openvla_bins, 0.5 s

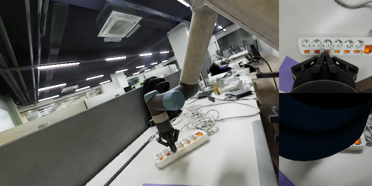R 170 277 558, 39 92 4, 90 -39 20, 1. Camera 407, -38 -92 -5

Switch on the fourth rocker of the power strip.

126 125 128 128 128 128 1
